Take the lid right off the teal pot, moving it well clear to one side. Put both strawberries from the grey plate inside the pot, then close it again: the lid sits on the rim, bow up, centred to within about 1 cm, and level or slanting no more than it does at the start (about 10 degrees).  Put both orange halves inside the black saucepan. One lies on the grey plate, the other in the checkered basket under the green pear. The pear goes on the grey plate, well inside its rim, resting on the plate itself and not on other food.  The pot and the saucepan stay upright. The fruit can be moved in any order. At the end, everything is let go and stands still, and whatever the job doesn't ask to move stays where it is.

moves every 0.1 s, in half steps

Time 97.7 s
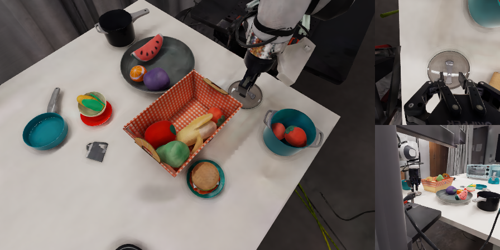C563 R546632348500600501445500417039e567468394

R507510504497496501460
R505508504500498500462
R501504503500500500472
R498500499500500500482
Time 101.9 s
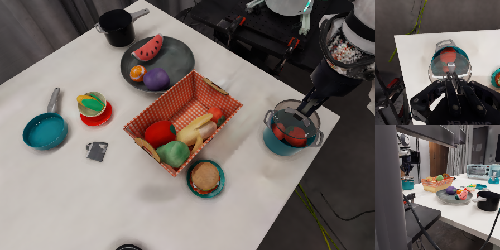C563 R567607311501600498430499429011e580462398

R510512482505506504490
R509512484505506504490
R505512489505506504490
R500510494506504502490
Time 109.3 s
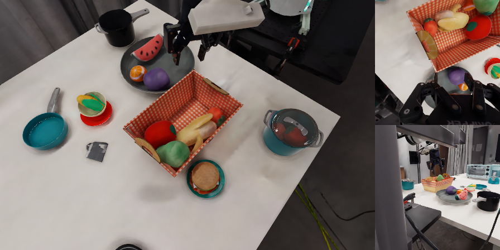C563 R499599347483598493410481461065e569458413

R405548537500508506500
R404548533500508506500
R403548531498510506500
R403550531499510504500
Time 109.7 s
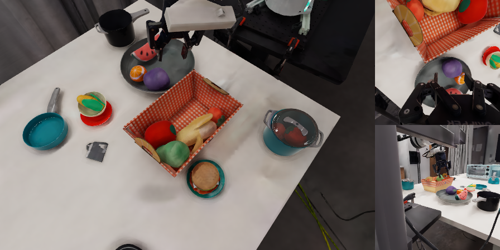C563 R487604354479598493408478466065e564461410

R402550532499510504500
R400550532498510506500
R405550529498510506500
R428542517499506504500
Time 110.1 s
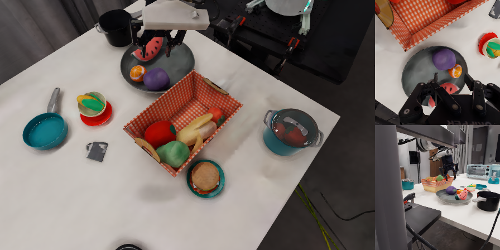C563 R475608361476597493407475472065e558465407

R436540511499504502500
R444536506499504502500
R448534505
R453534504499504502500
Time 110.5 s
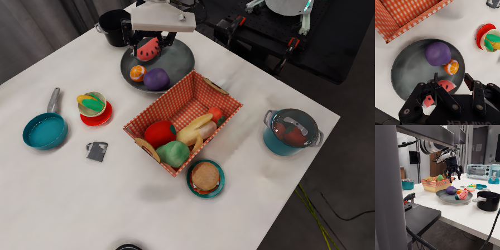C563 R469611364474596494407474475065e554467405

R460530500
R466530500
R473530500
R475530501498502499500
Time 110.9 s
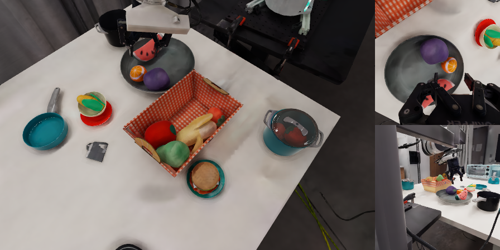C563 R466613366473596495407473476065e551469404

R476532503
R477532501
R477530501
R480526496
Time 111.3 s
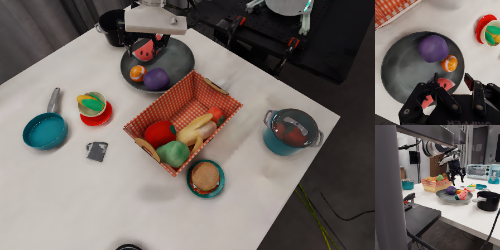C563 R464615367473596495407473477065e550470404

R483522493
R484520491
R486518490
R486518490
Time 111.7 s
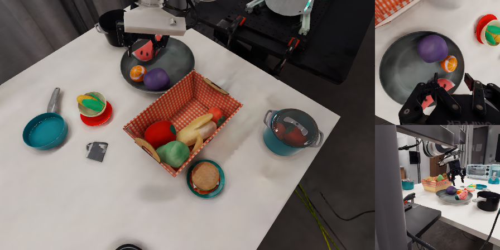C563 R464615367473596494407473477065e549471404

R488518492
R491514495
R494508498
hold
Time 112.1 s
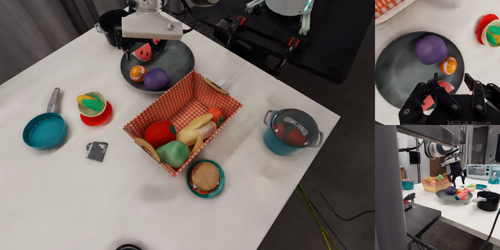C563 R462618366474596494406473477065e547473403

hold
R502494501
R504496501
R504496501
R504496501
R504496501
R504496501
R504496501
R504496501
R493510496499502502505
R482524490499502502505
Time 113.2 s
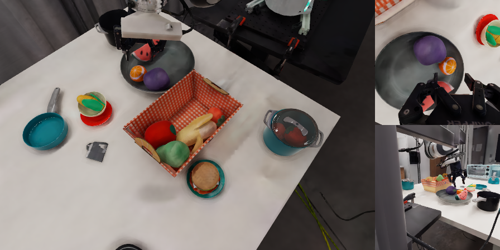C563 R462618366473596494407473477068e546473403

R480546490
R478562489
R478564491
R477564493
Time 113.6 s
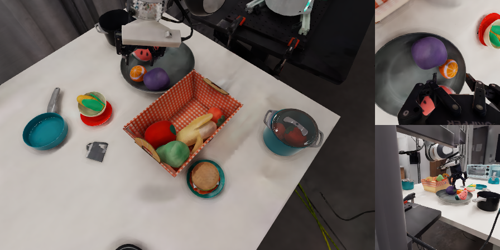C563 R461623365473596494406472478070e544476400

R476556495
R479546493
R481540494
R481536494
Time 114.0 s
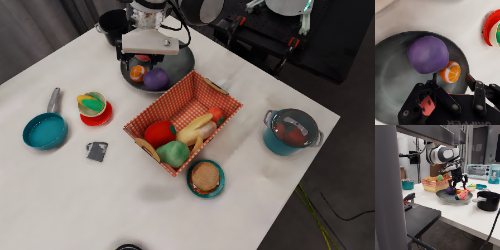C563 R460628365473596494406472478070e541480399

R483534495
R483528495
R489522496
R494518498
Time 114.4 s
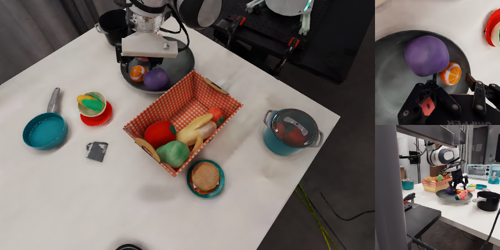C563 R459630365473596494406472478070e539482398

R498516499
R501514503
R501514503
R501514503
R501514503
R501514503
R501512503500498500460
R499510502500498500460
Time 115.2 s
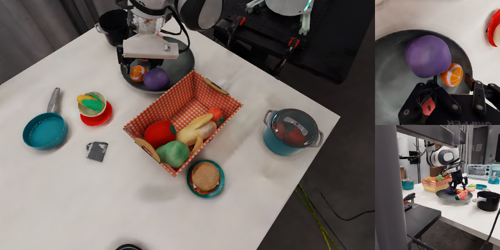C563 R459631365473596494407472478062e539483397

R500504500500500500460
R498500499500500500460
R499498497500500500460
R499498497500500500460
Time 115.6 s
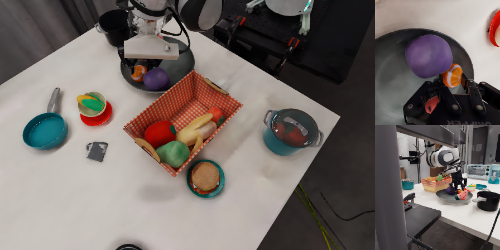C563 R459632365473596494407472477044e538483397

R499498497500500500460
R499498497500500500460
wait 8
R503478503
R506458506
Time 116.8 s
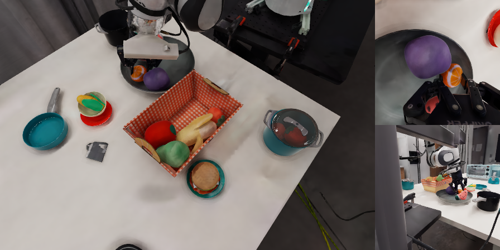C563 R459631365472596493407472477044e539483398

R512430510
R520406517
R518394529
R514390536504498495490
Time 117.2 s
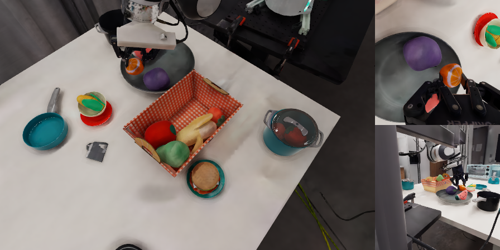C563 R457621365472596493407471478044e543477401

R500406554505492491490
R489422570506486487490
R477446587507480485490
R471464594507478485490
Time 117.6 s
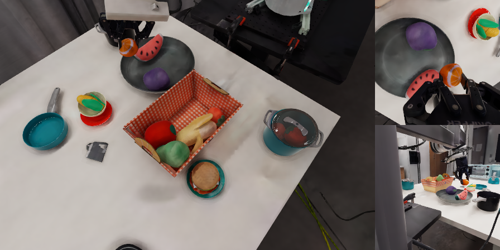C563 R454610374476597494408476471044e546470409

R467476592507476485490
R467482586507476485490
R467484580507476485490
R467484580505476485490
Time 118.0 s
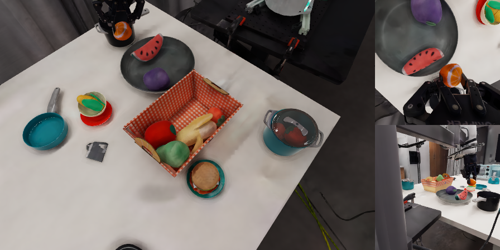C563 R448608388483598495410483459044e543469417

R465484579505476485490
R462488581505476485490
R460490582507476485490
R461496578507478485490
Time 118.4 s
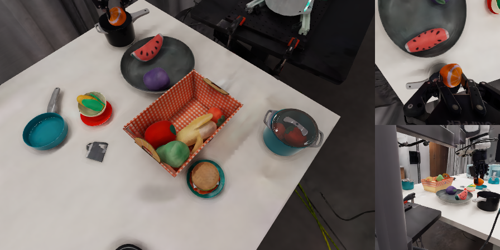C563 R443604401490599497415490448044e541470422

R470502556504484489490
R473508548504486489490
R474510542503486490490
R475510540503486490490
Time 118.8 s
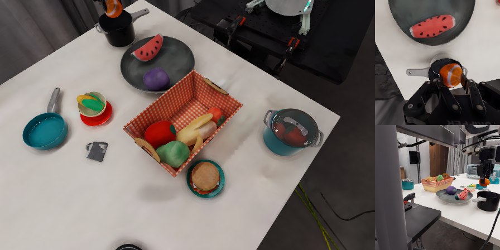C563 R439604408494600498419494442044e538471424

R476508538505488491490
R483508528502492492490
R486508525504494493490
R488508524504494495490
